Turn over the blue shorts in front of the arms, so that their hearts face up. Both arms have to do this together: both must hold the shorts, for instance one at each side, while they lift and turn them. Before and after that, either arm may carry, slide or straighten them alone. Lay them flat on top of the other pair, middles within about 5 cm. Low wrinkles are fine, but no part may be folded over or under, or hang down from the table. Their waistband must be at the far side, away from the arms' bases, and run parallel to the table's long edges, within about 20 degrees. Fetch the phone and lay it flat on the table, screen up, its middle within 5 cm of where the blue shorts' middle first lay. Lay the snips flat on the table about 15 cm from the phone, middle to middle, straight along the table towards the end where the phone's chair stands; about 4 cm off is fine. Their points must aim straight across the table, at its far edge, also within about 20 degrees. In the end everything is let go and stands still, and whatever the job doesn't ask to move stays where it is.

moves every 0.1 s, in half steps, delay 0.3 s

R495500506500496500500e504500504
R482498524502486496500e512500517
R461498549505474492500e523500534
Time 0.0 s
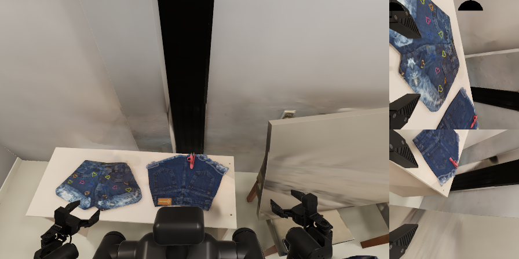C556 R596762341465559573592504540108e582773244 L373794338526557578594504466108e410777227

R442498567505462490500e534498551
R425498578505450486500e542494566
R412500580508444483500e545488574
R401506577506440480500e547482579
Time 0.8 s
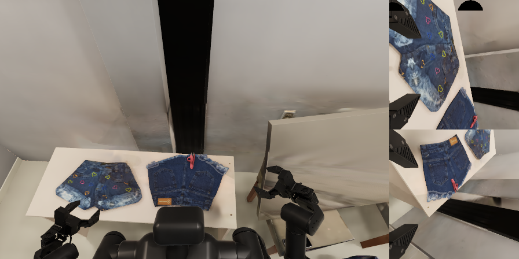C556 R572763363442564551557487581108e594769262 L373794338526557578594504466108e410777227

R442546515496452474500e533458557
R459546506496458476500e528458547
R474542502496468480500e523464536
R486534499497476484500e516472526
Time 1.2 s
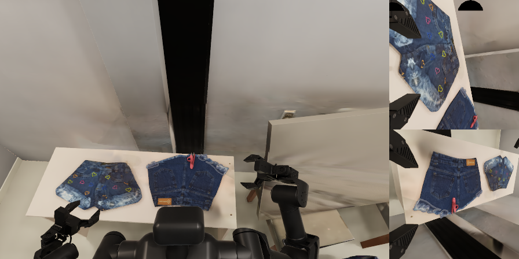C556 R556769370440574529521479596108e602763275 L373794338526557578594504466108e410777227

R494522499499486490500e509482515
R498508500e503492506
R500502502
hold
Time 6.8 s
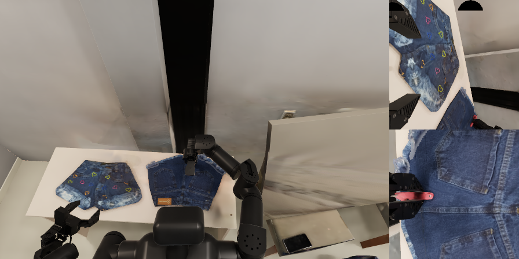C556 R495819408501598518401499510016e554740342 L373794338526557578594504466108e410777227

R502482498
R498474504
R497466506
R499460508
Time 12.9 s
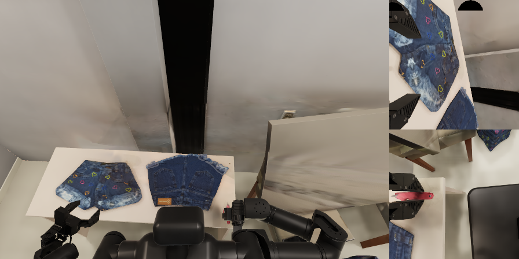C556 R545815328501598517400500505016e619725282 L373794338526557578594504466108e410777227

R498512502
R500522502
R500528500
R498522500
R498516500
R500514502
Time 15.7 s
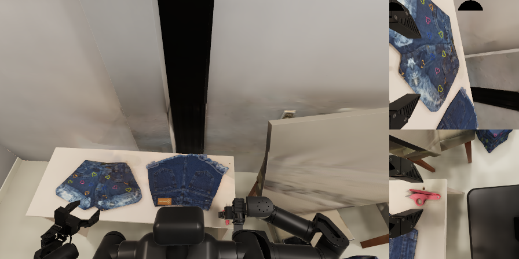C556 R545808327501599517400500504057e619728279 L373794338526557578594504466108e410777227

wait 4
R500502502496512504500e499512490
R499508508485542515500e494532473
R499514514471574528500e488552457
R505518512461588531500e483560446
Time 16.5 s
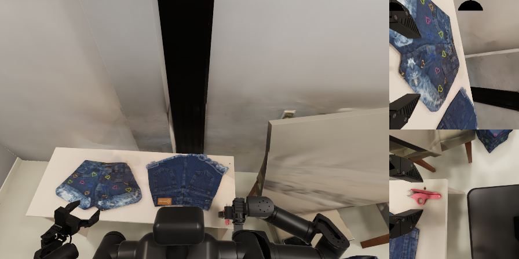C556 R545807327501599516400500506058e619729277 L373794338526557578594504466108e410777227

R507518507461582529500e480554452
R506514505474554520500e485536467
R504508502489522509500e493516485
hold
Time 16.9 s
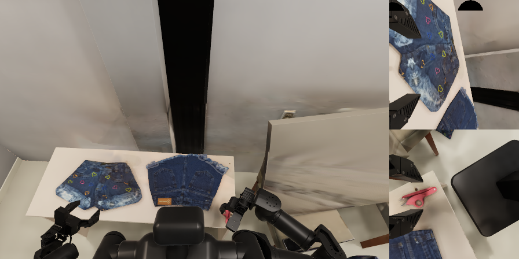C556 R544809328486599497417490555058e616738270 L373794338526557578594504466108e410777227

hold
hold
hold
R492500501500504504500e500500502
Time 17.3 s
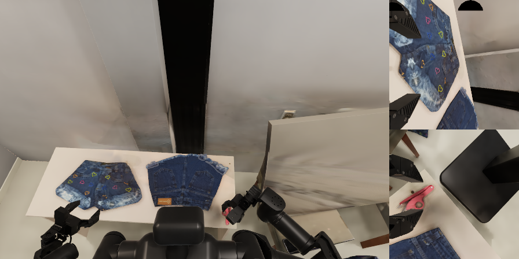C556 R545811329478597492428490569058e615742266 L373794338526557578594504466108e410777227

R467496505499512512500e498506498
R439492511498524524500e492514495
R414488518497536534500e489522491
R409486524495544538500e487526489
R413484528493548537500e485528489
R425488531491550533500e483530488
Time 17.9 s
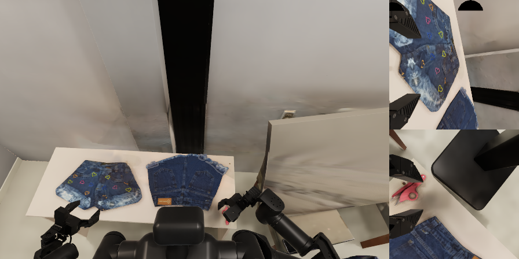C556 R536810331465594495441482578058e614743265 L373794338526557578594504466108e410777227

R439492529489548529500e483530488
R454498522488544523500e483528488
R468506517488538517500e485524491
R477506510491528511500e488518495
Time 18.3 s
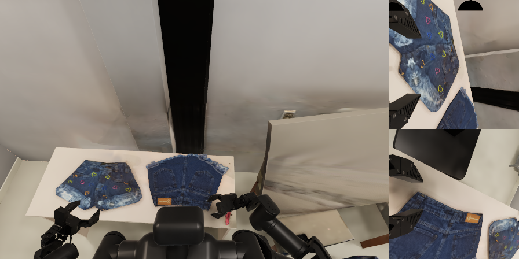C556 R520807338442581508479476595058e611749262 L373794338526557578594504466108e410777227

R488504503495516506500e492512497
R492500499e496506500
R496500498
hold
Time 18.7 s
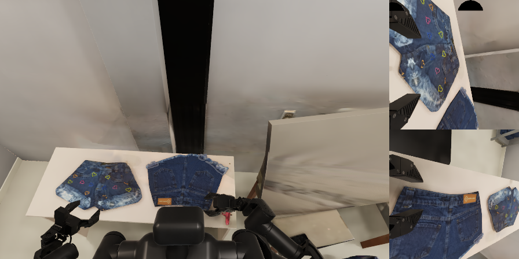C556 R514808341437576518506482598058e608753261 L373794338526557578594504466108e410777227

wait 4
L505500507500502500500e498502504
L522496522502508500500e489504511
L546492546504516500500e478508522
L570486567506524501500e469510535
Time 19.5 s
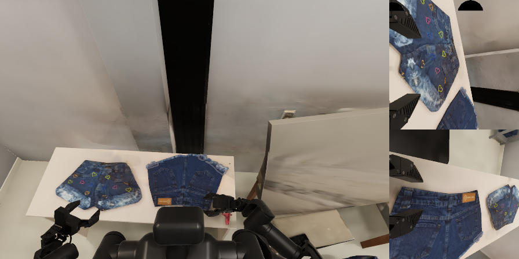C556 R514808341437575518507482598058e608753260 L373794338526557578594504466108e409777228

L593482579508532503500e460512547
L615478583508538505500e453512554
L633476580507542507500e448508564
L644478569505546509500e446504569
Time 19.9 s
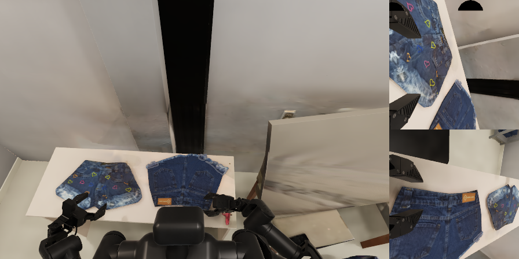C556 R513808341437575518507482598058e608753260 L383793348536555575589506454108e405778233

L652482554505550511500e443500573
L655488536503550514500e443492575
L649498516502548518500e443486573
L639508497500548520500e445478571
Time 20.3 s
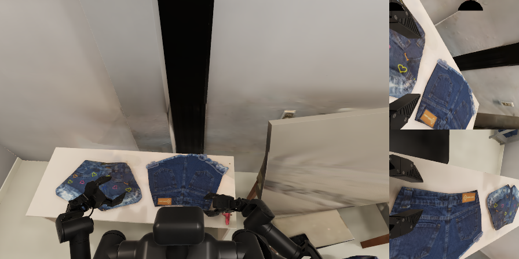C556 R513808341437575518507482598058e608753260 L410789363554555564570513430108e394779245

L622522479498546522500e448472570
L604534465498544524500e452468564
L582542455496540526500e455464556
L561548449494534526500e459462551
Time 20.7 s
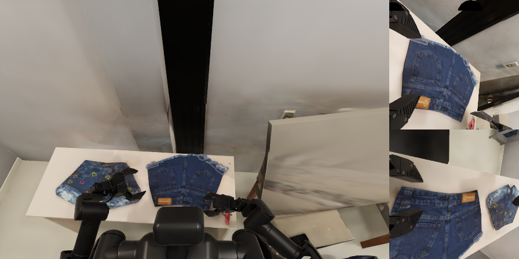C556 R513808341437575518507482598058e608753260 L439789365565563543540520411108e383776260

L541550447494530526500e464462543
L523548448494526524500e469462535
L510544455494520520500e474466526
L501538462495514516500e478472520
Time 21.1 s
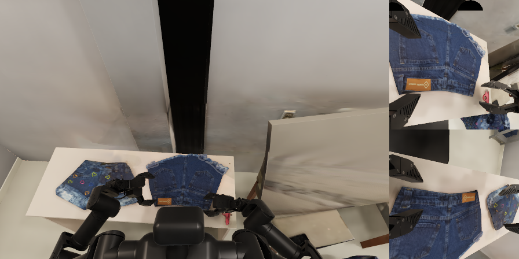C556 R513808341437575518507482598058e608753260 L453798356561576524511522403108e373769271

L499528472495510512500e485478515
L497516484497506508500e491488509
L499506494e498496504
hold
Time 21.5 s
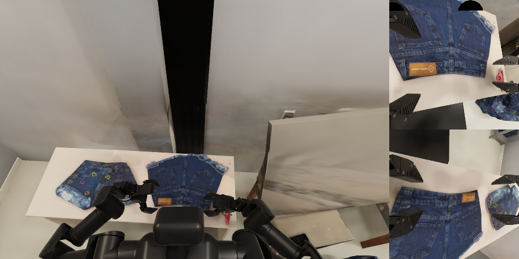C556 R513808341437575518507482598058e608753260 L455807348553584513496518402108e368762276

hold
hold
hold
R500508500 L502508498500500500488
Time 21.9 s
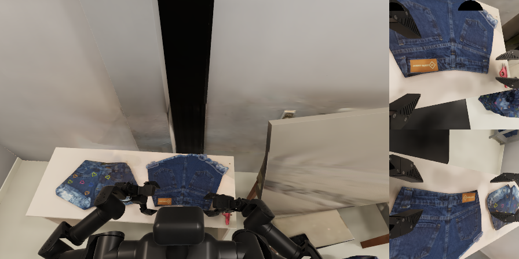C556 R513808341437575518507482598058e608753260 L455808346551585512494517402108e368761277

R498518502 L506516497500500500488
R500522502 L509522495500500500465
R498520502 L509522495500502500470
R498518502 L507520495500502500479
R500516502 L506518497500500500492
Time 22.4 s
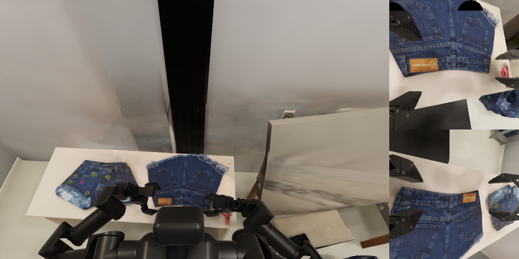C556 R513810341437575518507482598058e608754260 L455809346551585512494518402102e368761277

R500514502498498500500 L506514497
R500514502 L506514497498500498488
R500512502 L506514499498500498488
R500512502 L504514496498500500491
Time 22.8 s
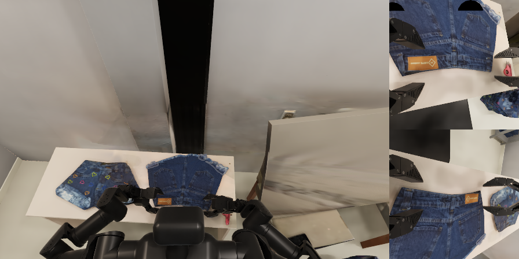C556 R513814341437575518507483598058e607754261 L457814345550586512493518402073e368762276

R500510502 L504510498
R500508502 L504508500
R500508502 L504508500
R500508502 L504508500
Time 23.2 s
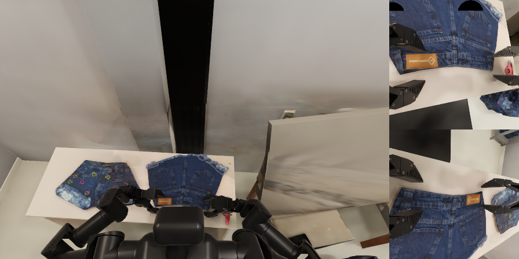C556 R512816342437575517506483598058e607755262 L457816345551586511493517402062e369763276

R500508502 L504508500
R500506502 L504506500
R500506502 L504506500
R500506502 L504504500
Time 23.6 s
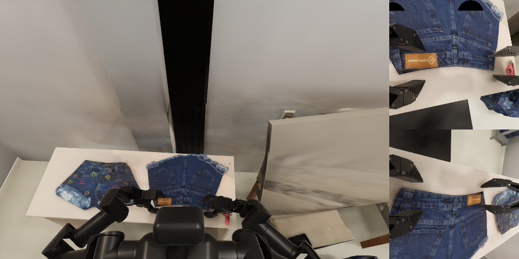C556 R512817342437575517506484598058e607756262 L458818345551586511493517402062e369764276

R500506502 L502504500
R500504502 L502506502
R500504502 L502506500
R500506502 L504506500
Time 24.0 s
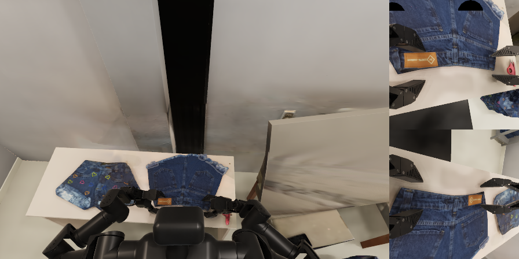C556 R512818342437575517506484598058e606756262 L458818345551586511493517402062e370764276

R500506502 L504506500
R500506502 L502506500
R500506502 L502504502
R500506502 L502506500
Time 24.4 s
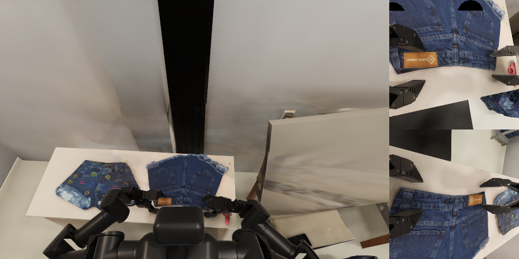C556 R512819342437575517506484598058e606757262 L458820345551586511493517402062e370764276

R500504502 L504506500
R502502500502500498460 L502502500500500500460
R502502500502500498460 L502500500500500498460
R500502498500500500460 L502500500502500498460
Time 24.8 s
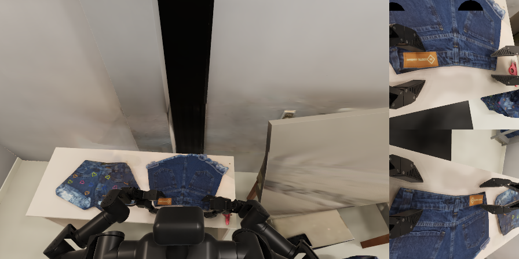C556 R511820342437575517506484598058e606757262 L458820345551586511493517402062e370765275

R502504498498500500468 L500502496500500500465
R504506498498500500476 L500504498498498500474
R504508498498502498484 L500506498498498500482
R505508494498502498490 L500506500498498500489
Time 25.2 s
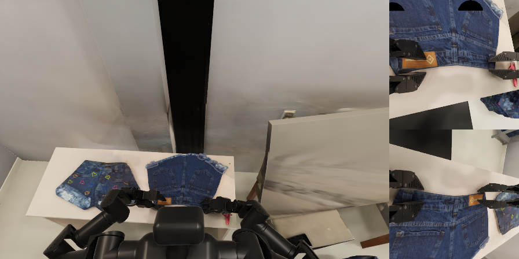C556 R511819342436575518506482598020e606757262 L459820345551585512493518402023e370765275

R503506494498500500490 L500506500500500500489
R502506496498500500490 L500506498500500500489
R502506496 L498506498
R502504496 L498504498
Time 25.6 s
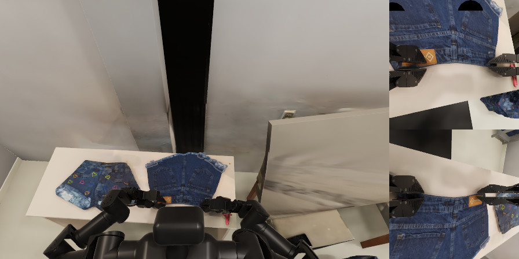C556 R511820343437575518507482598010e606757262 L459820345551585512493518402012e370765275

R502504496 L498504498
R502504496 L498504498
R502504496 L498504498
R502504496 L498504498
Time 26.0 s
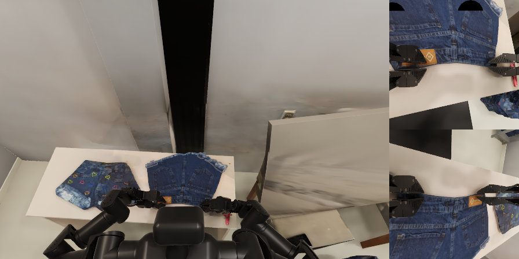C556 R511820343436575518507482598010e606757262 L459820345551585512493518402012e370765275

R502504496 L498504498
R502504496 L498504500
R502504496 L498504500
R502504496 L498504498
R502504498 L498504500
R502504498 L498504500
R502504498 L498504500
R502504498 L498504500
R500492496 L498492498
R498480496496500502490 L496480498
R496470498 L494470499500500498490
R496464504500498504490 L493466505502500496490
R496462504500498504490 L493468505
R497464506500498502490 L496468504504500496490
R495462506500498502491 L494468503
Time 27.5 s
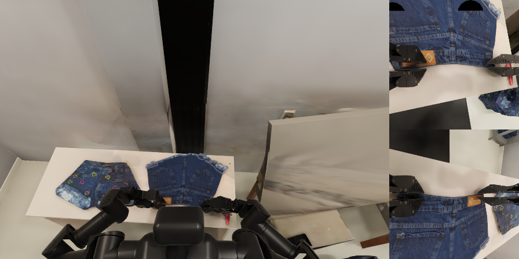C556 R511817341436575515507486599010e606757262 L459817344552585511493517402012e369764275

R495462506500500504491 L494466503
R495462506 L496466504504500498490
R497474506 L498478504
R495474506502498502491 L496480504
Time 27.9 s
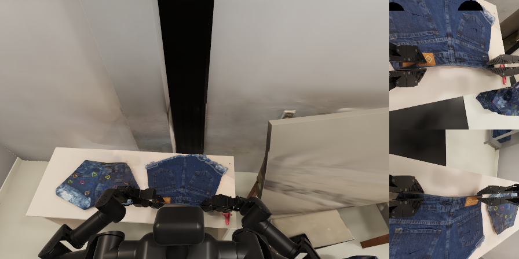C556 R510811340434574512506489599009e606756263 L458811343554584511493518402012e368762274

R496468504500498504491 L496472502502500496490
R495462508500500504491 L496466504
R495462508 L496466504
R495460508502500504491 L496466504502500498490
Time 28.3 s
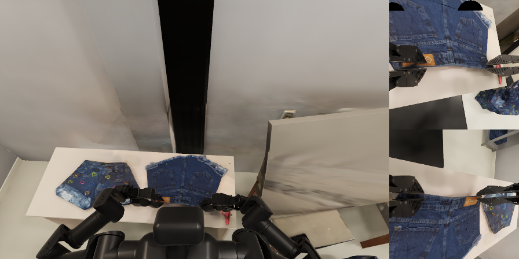C556 R510807340433574511506491599009e606756264 L457806343555583512493519402012e367761274

R495460506500498504491 L496466504
R495462506 L494468503504500496490
R493460507502500502491 L494468503
R495460506502500504491 L494468503
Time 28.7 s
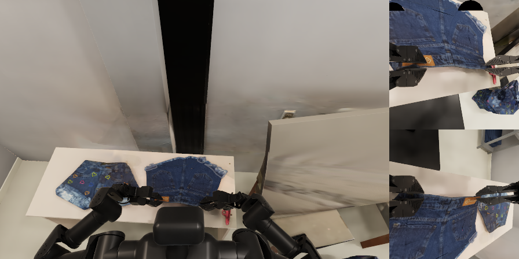C556 R509801339431572508506495600009e606757265 L457800343557582512494519402011e366759273

R497472508 L496478504
R499486510 L497490506
R499492508 L498496504
R499492508 L498496504
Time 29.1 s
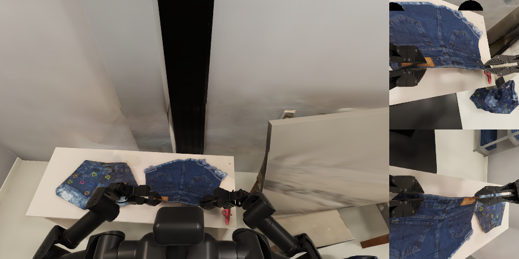C556 R508795339430571506505497600009e606758267 L456795343558581513494520402011e366759273

R499494508 L498496504
R499494508 L498496504
R499494506
R500496504
R502498504
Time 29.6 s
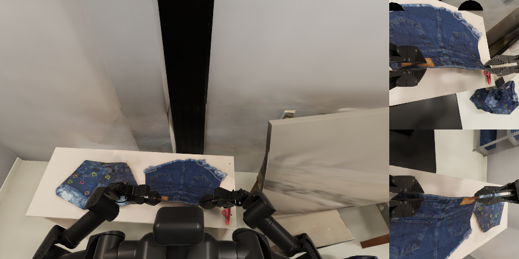C556 R508795339430571507505496600009e606758267 L456794343558581513494520402011e365759273

hold
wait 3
R498488502 L498490500500500496491
R494478501500500502491 L494478499
R492470499500500504491 L492474499500502496491
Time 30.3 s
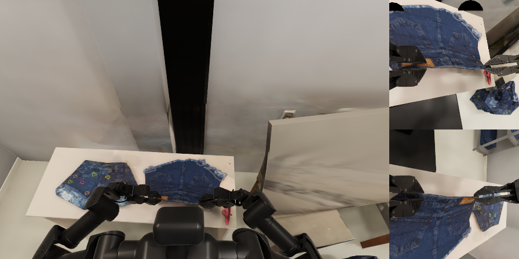C556 R508794340430571507505495600009e606758267 L456794343558581514494521402011e365758273

R496478500 L496480500
R496478500500500502491 L496480502500500496491
R494474499500500504491 L494476499
R492470499 L492472501502500496491
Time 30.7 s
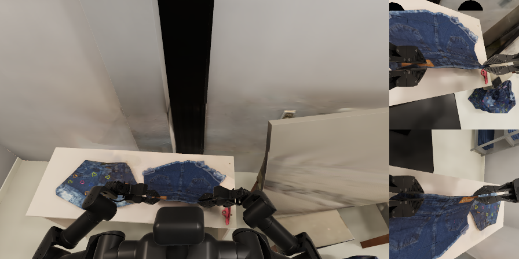C556 R507790340429570507506496600009e605759269 L455790343560579513493521403011e365758272

R492472499500498504491 L494472501
R492470499 L494472501502500496491
R492470499498500504491 L494470501
R494474499 L494476501500500496491
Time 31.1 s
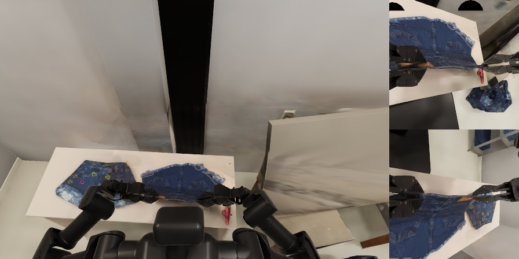C556 R506785339427568507506496600009e604760271 L453785343561578513493522403011e365758271

R494474499500500504491e505494514 L494476503
R492472499e505494516 L494474503502500496491
R492472499500498502491 L494472503503500494491
R492470499502498504491 L492472501
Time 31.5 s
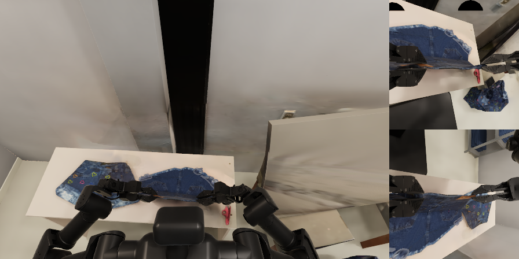C556 R504779339425566506506498600009e603761274 L452779342563576513493522403010e365758271

R490470497 L492472501500500496491
R490470497500500504491 L492470503502500496491
R492474499 L494476503
R492474497500498504491e502494520 L494476501502500496491
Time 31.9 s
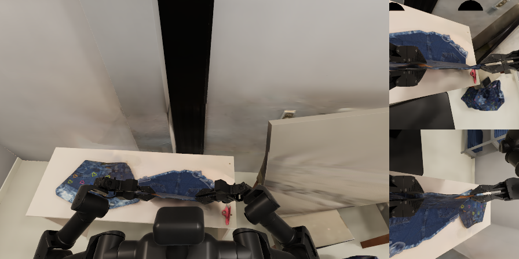C556 R503774339424564506506498600009e603761278 L451774342565575513493523403010e366759271

R490472495e502492524 L492472501
R492472497500498502491 L492470501503500494491
R488470497502500504491 L490470501
R488472495 L490472501500500496491e492488499
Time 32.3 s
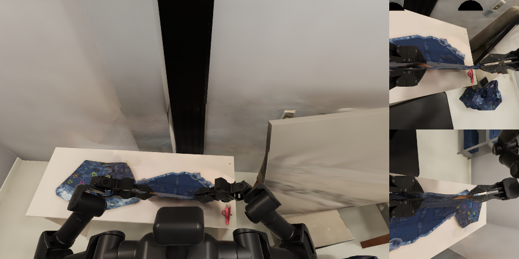C556 R501769339422562505506499600009e602762282 L449769342567573513493524403010e366759272

R488470495500498504491e499490528 L492472501502500496491e488484499
R490474497e508482525 L492478501
R490476495 L492478499502500496491
R487476491500498502491 L488476497
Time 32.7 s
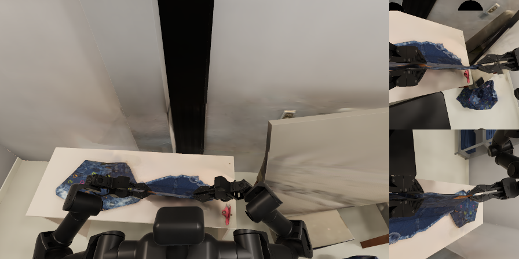C556 R500763339421561505507500600009e600763288 L447763342569571513493525403010e365758272

R485472493502500504491e496494526 L486472497e493490493
R485472493e500488526 L486472497502498496492e491486493
R487472493500498504491 L488474495
R485472493 L488476497502500496491
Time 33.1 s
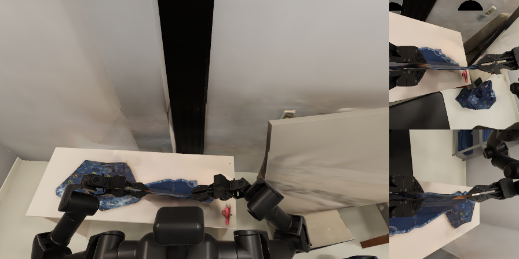C556 R497758338419559505506500600009e599762294 L445758341570570514493526404010e364757272

R487478491 L490480497
R485476491502498504491e498486526 L488480497e493488489
R481476488e502482524 L485478493e491484485
R481480484 L483480488502500498491
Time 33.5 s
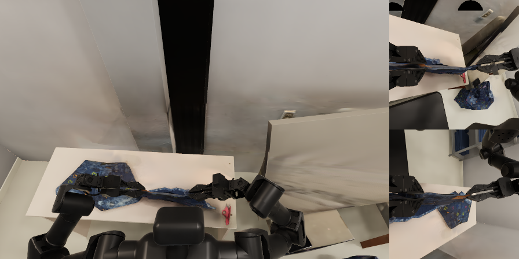C556 R495754337418558505507501600009e596761301 L443753340571569515494527404010e363755271

R479478486502498502491 L483480490
R479478486e523464512 L483480490504500498491
R479478484500496502491e542448500 L483480490e494488481
R485488485 L489484493e490480479
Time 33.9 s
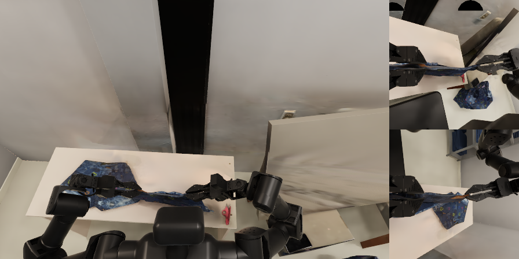C556 R492750335417556505507501600009e594759306 L440750338571569515494527404010e362753269

R484490482498498502491 L487486491
R482488478e535452493 L483486486
R480484478e539442493 L483484486502500498492
R482488478 L483484486e498492474
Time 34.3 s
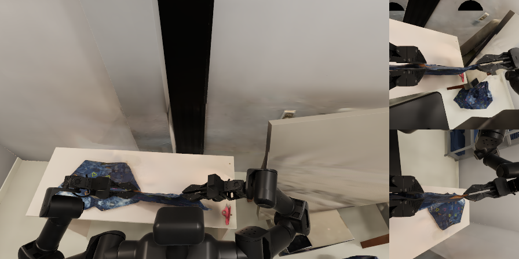C556 R488745333416555506507500600009e600750309 L436745336571568516494529404010e361752266

R480488478 L483482486e495486471
R488492483 L489490491
R488492481500496502491 L489492489502500498492
R484490476 L485488485
